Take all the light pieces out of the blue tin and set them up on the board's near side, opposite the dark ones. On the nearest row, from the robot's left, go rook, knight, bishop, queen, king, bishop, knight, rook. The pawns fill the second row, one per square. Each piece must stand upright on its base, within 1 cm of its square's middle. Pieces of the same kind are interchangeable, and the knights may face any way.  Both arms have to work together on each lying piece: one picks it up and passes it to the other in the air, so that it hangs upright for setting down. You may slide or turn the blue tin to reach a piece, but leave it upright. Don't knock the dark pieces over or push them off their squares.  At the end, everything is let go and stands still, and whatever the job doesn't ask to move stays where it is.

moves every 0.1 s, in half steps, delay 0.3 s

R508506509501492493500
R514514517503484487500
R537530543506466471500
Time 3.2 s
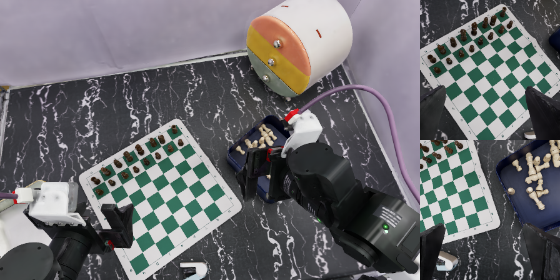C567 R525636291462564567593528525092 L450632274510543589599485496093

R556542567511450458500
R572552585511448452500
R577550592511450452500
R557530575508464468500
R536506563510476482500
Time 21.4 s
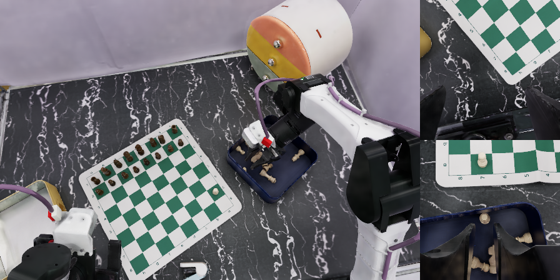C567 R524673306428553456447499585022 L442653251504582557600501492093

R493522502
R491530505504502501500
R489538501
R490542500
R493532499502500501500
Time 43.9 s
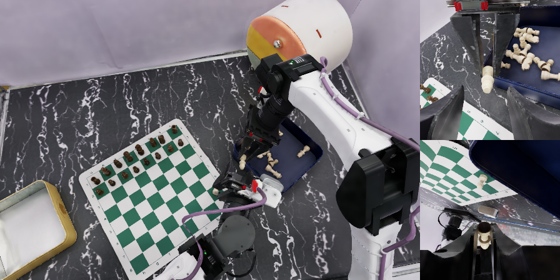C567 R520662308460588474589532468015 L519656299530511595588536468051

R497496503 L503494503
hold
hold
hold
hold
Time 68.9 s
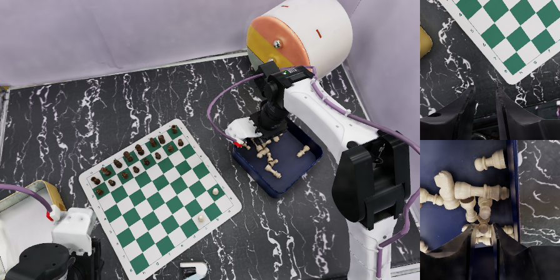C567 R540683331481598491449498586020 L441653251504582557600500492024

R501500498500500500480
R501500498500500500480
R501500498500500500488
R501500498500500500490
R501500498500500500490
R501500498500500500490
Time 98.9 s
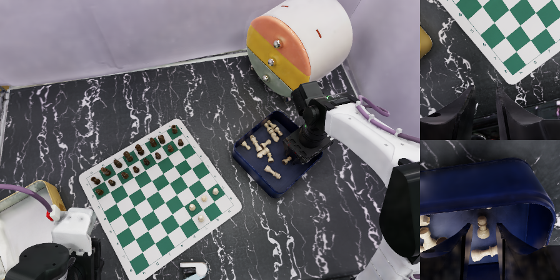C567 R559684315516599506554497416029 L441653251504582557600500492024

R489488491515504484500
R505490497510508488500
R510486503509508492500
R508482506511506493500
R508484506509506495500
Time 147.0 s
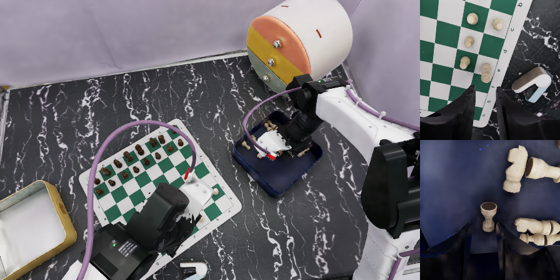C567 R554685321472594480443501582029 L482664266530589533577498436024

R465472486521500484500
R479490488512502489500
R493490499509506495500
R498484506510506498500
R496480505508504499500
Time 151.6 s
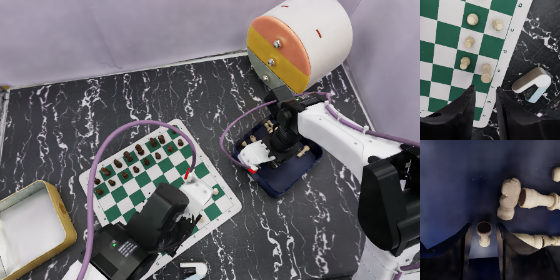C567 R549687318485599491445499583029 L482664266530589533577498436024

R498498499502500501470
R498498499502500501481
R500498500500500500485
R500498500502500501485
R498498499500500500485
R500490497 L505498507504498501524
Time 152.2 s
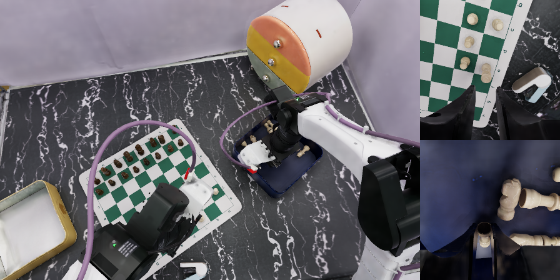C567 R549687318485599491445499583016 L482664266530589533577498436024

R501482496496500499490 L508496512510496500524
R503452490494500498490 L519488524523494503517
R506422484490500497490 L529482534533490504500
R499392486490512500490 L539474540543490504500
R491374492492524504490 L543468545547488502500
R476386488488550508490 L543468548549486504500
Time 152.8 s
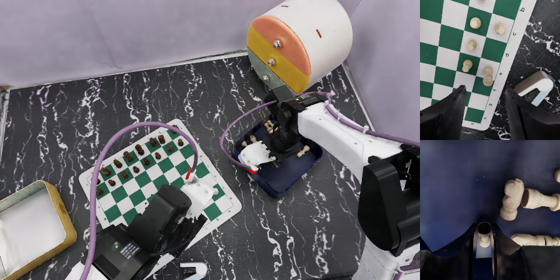C567 R549686317486598489445501583016 L483664268529588538577502436046

R464404484484574513490 L543466548549486504500
R455428476476590514490 L544466547549486504500
R450446472470600514490 L543472545547486505500
R445458473463600514490 L543480545546484507500
R443470472459600513490 L541484544545484508500
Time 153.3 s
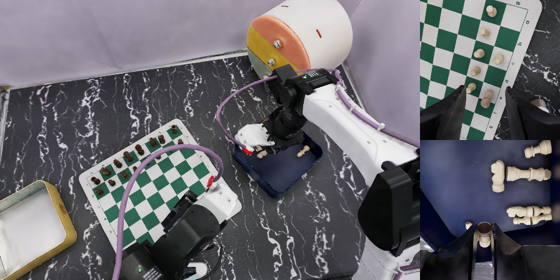C567 R546671318481597488464505593016 L492659272526576560577520440046

R442478476453596513490 L541482544546486510500
R442480476451596512490 L541476544548486508500
R441476480449594512490 L544472544549486507500
R444472483449594512490 L544472544549486507500
R443470487446592512490 L545470542549486507500
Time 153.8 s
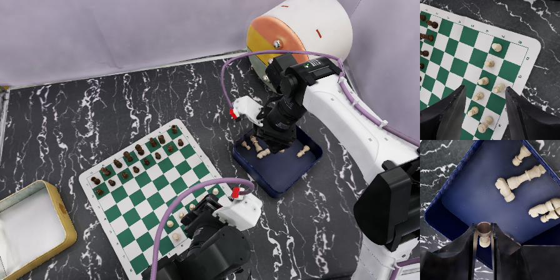C567 R537666314465592484523525594016 L502655277522557579579538451046

R442470489444590511490 L545468540549488507500
R441470496443588510490 L545462540549486507500
R443470500441588509490 L546458538550486505500
R443470503440586510490 L549456538550488505500
R444470506438584509490 L553452536550490502500
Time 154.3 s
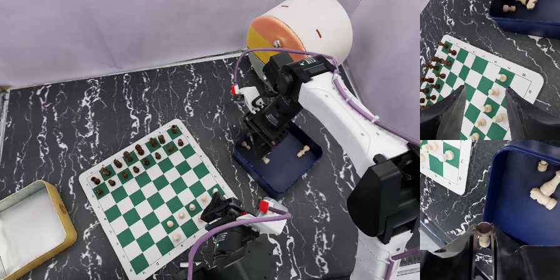C567 R529664309453586479560549564016 L511652281517537591578551464046

R451476503441574509490 L549460538543492501500
R459484500445566507490 L542468540535492498500
R473490498459546505490 L529484550524494499500
R482492500473530504490 L521498556515498497500
R489486507488516505490 L509506564510498498500
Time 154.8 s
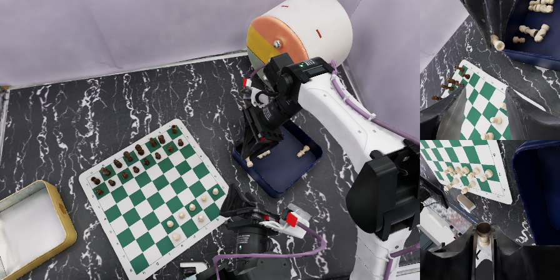C567 R520660307441577476577563511016 L519650285514515598575563480046

R492486509495510506490 L501512571
R496488507498506506490 L501512565504500498500
R498488509499504504490 L504514555501500498500
R499488507 L507510542
R498488509 L509506533
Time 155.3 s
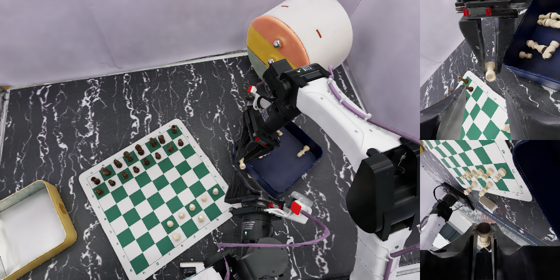C567 R518661306437573473577562489016 L520652295511508599575565487046

R499490507 L509506523
R499490507 L510506519
R498492506 L512506517
R498492506 L510504516
R499494504 L510504516
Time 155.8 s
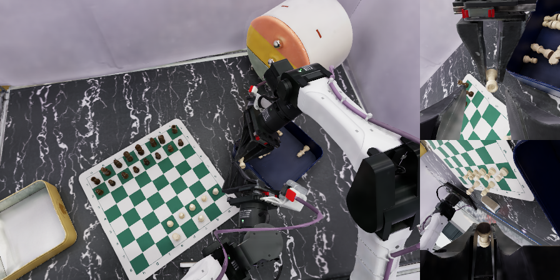C567 R518660306436572474577563488016 L520653298511508599575565487046

L507502514
L502502510
L502498504
hold
hold
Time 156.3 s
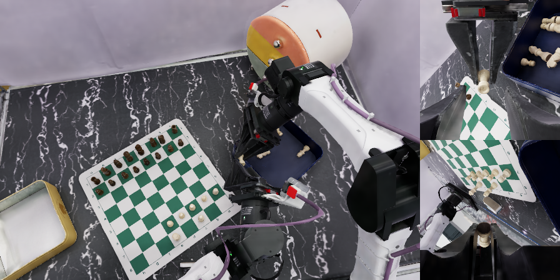C567 R517659307435572475576564488016 L521654300511508599575565486046

hold
hold
hold
L500502500500498500460
L500502500500498500460
L500502500500498500464
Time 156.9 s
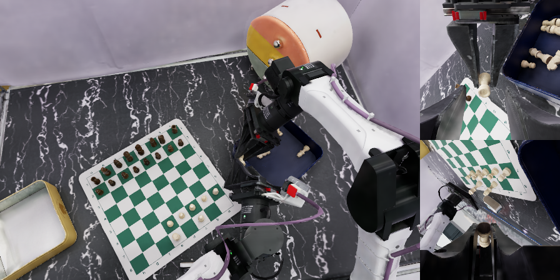C567 R517659307436572474576564488016 L521653301512507599575564487046

L500502497500500500489
L500502497500500500489
L500502497500500500489
R498502499500500500518
R498502499500500500518
R498502499500500500516
hold
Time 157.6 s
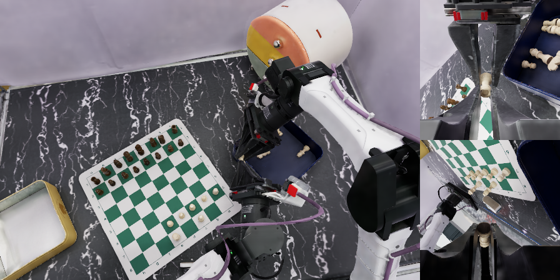C567 R518659307436572474576564488016 L521653301511507599575565487012

hold
L500504497
L501504498
R504498501498500499500 L500500487
R512494502497500497500 L499496476499498502490
R527494512494510485500 L496508455483496499490
R541494523492518472500 L490522437467494493490
R556504536491536451500 L467538427440486482490
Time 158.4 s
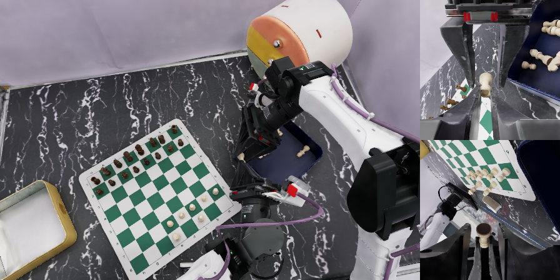C567 R518659307436572474576564488032 L521653301511507599576564487012

R567514542488552433500 L446546424419478470490
R570524537488564423495 L435538434408468461490
R573526534491570420495 L439532442403462454490
R572522536498572423500 L437528448402456456490
R572514536505574424500 L435526444401452457490
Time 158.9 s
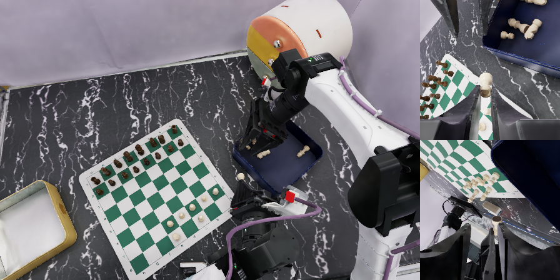C567 R523659312446582480583548473032 L521660290510530595580554474012

R572506536514576429500 L437520441403446464490
R572498536520576431500 L443522437405446471490
R572494536529576433500 L462528461421450474490
R569490539533576434500 L474542481431454477490
R555504534534562445500 L472560487449464489490
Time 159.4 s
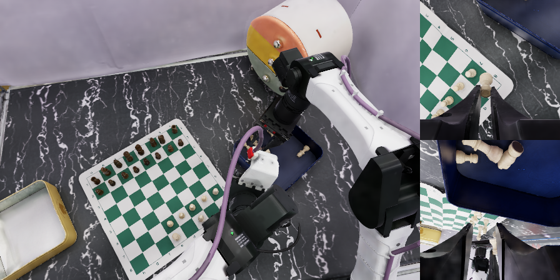C567 R533666317477597490577511437028 L515661288506571570596515477012

R541512531534550458500 L471564492464474496490
R529530524528532472500 L471556482477486502490
R522538521524518481500 L475546480485492503490
R517528514518510484500 L477532481489494504490
R518518507513504485500 L480520489492494504490
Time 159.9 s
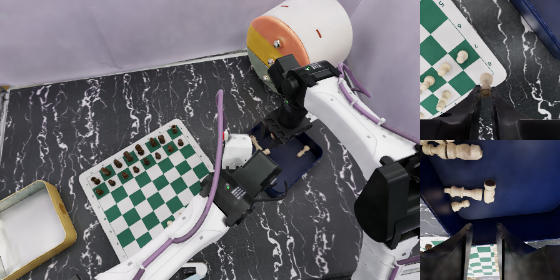C567 R540671321506600502551499414028 L512669289503589546600498497012

R515500507511502486500 L485508496496494502490
R513494506510500488500 L484506497495496503490
R515490504509500489500 L483506496495496503490
R514490501509500489500 L483506496495496503490
R516490500507500488500 L484506494496496505490
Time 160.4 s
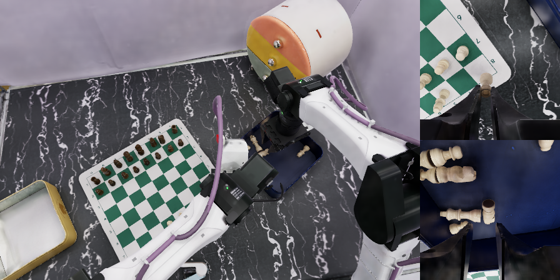C567 R542679321510599505545500411028 L511673287502591542600498499012

R516490500507498488500 L485506493496496505490
R512486502509498489500 L489506491496498505490
R509484502506498492500 L491504492
R505484504507500495500 L494502495
R503490505 L496502499
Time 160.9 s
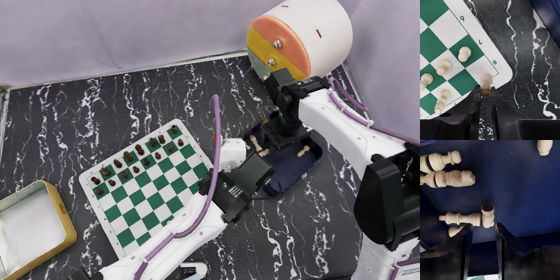C567 R542679321512599506545500411028 L510673287502591541600498500012

R502496501
hold
hold
hold
R497510500 L500498503501500496490
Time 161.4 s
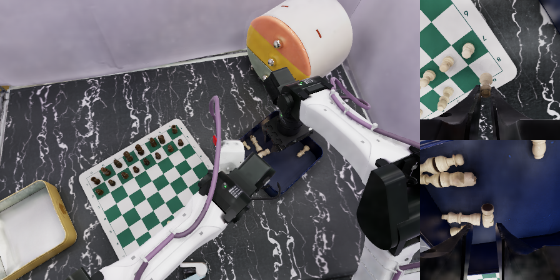C567 R544677322515598509546501411028 L509674286500592540600500501012

R496518502499498502500 L499498504501500493490
R498526499 L501496506501500493490
R501534493494496501500 L508488506502502491490
R500532490494496501500 L516490508506502489490
R499524494 L519500508506504489490
R498520496 L516510506504504493490
R498516496 L515512504502504494490
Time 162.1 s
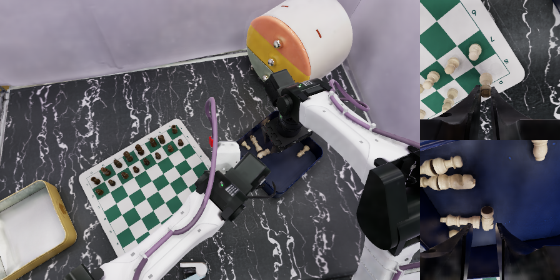C567 R544679321515598509546501411028 L507676286499592539600501502012

R498516496 L515506504502504494490
R498516496 L514504501502504494490
R498514496 L514502501
R498514496 L513498503501504496490
R500518497 L515496504501502496490
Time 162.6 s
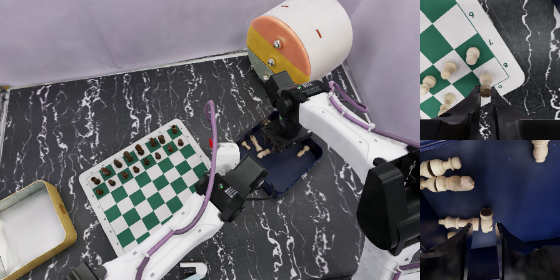C567 R544680321515598510546502411028 L507679286499592539600500502012

R498522499 L513496503
R499530502499500502500 L515500504502502494490
R498534506 L515502504502502494490
R499532502 L512506505
R500526500498502499500 L506510499
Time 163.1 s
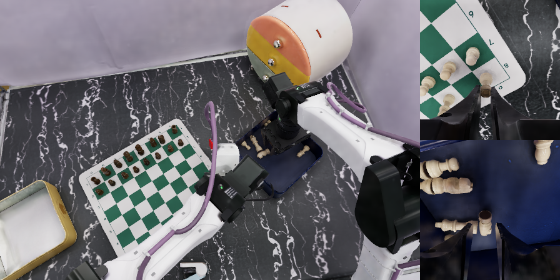C567 R544682321515599508547500412028 L507679286500592539600499502012

R500516500 L503510497
R500506503 L499510494
R500502503 L501506496
L501506496
L501506496
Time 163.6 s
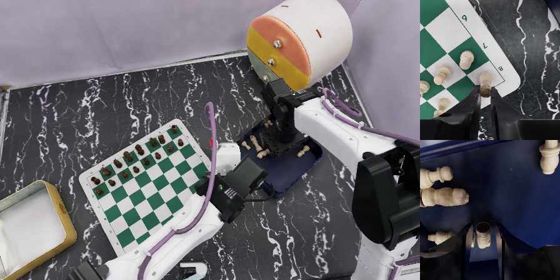C567 R544687321515599508547500412028 L509680287502592540600497502012

L499506494
L501504496
L500504497
hold
hold
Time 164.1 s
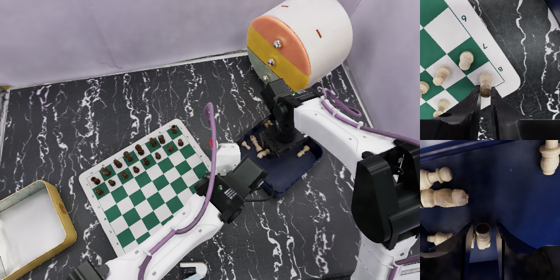C567 R544687321515599507547499412028 L509680287502592540600497502012

R500500503502500501472 L501500498499502502514
R499500504502500501472 L501500498499502502514
R499498504502500501483 L501500498499502502513
R499498502500500500485
R499498502500500500485 L502494501
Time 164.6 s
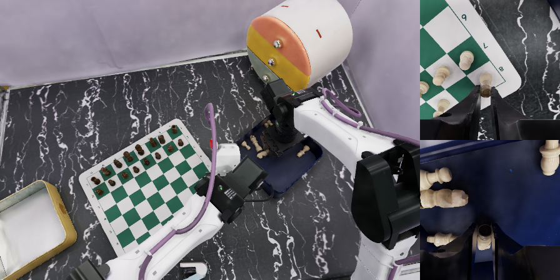C567 R544687321515599507547499412016 L508681286502592540600497501016

R500498500500500500485 L502492501
R500498500 L502494501
R500490500 L500484500
R501482498496500499490 L498474499499500502500
R504452493493500496490 L503446505504504501500
R507424485490500497490 L511422512513508500500
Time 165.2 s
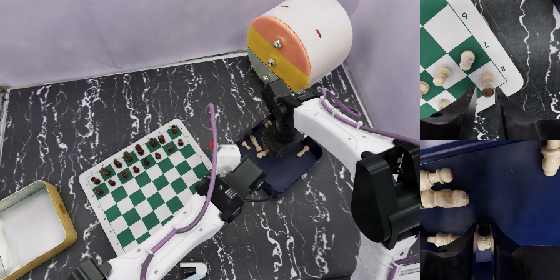C567 R544687321515599508547500412015 L508681286502592539600498501022

R500404472485492503490 L521402525537520496500
R492392460478482511490 L526388534559528494500
R467398452474460528490 L529374537583534493526
R447408448472440544490 L534362544600538489526
R431434439472424557490 L531362544609534491519
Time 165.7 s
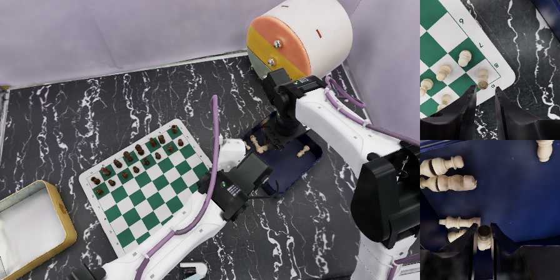C567 R543678322515599505548498412015 L510675288503590543600498495022

R422450434474416564490 L528368541609530494500
R420466434478414568490 L522368536611522498500
R419470438483414571490 L519364531611518498500
R426470445488424568490 L519360524609516496500
R431466451492434563490 L519356518606514494500
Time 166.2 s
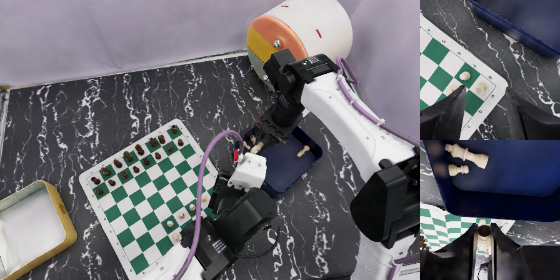C567 R532664316489599495574505433015 L514661288520562576595508469046

R446472461496452546490 L512396526582508495500
R462478471496468533490 L505440532558502496500
R475484480498480522490 L503482549533498494500
R486486486499488514490 L501518558517498498500
R489488488497492510490 L495518563510496498500
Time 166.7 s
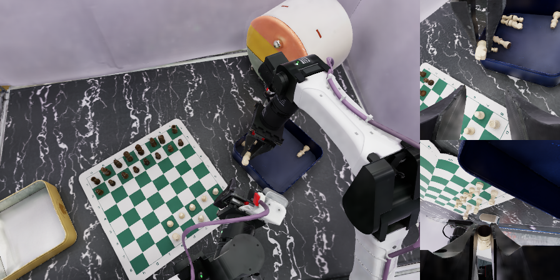C567 R522662308463591480589528465015 L520648289533515593587532463046

R490488490497494510490 L497500560509496492500
R490488490498496509490 L504474545511498486500
R491490492496496507490 L507468532510500485500
R494492495 L506468521510500485500
R497494495 L503470515509500486500
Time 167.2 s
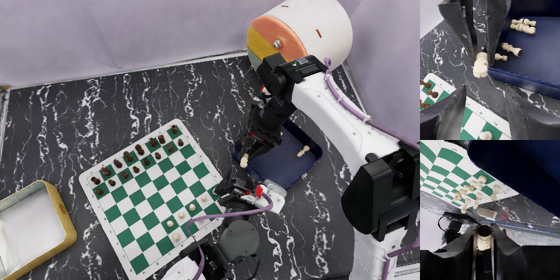C567 R521661308461589478589532468015 L519657297530515594586539467046

L501472514507500488500
L500472513507500488500
L500472513507500488500
L500472513507500488500
L500474510506498489500
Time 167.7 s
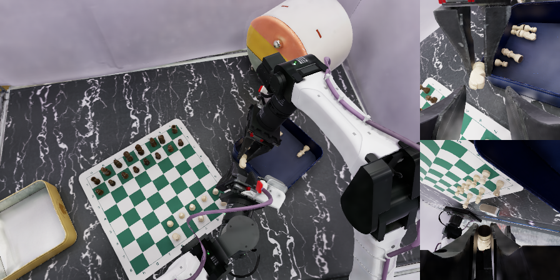C567 R520660307458588476589534469015 L520657299530513594586538467046

L502480507506500492500
L503486503504500495500
L503494500
hold
hold
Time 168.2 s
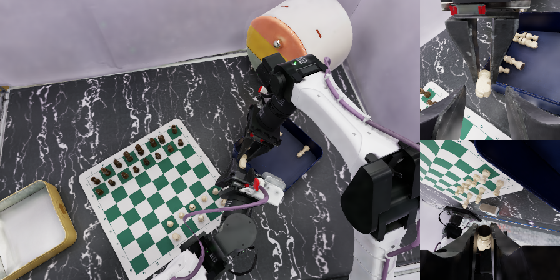C567 R520660307458588476589534469015 L520654301530509595588535468046

hold
L498502499500500500460
L498502499499500502460
L498502499499500502464
L501502498499500502486
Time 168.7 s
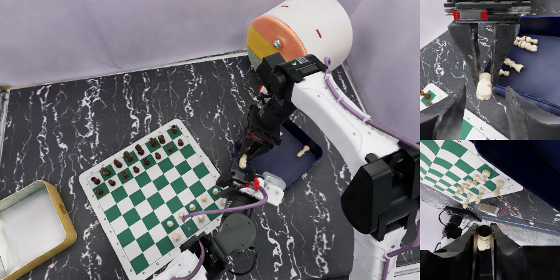C567 R520660307458588476589534469015 L520653301531508595588535469041

L501502498499500502486
L501502498499500502486
R500502500500500500518
R500502500500500500518
R500502500500500500517
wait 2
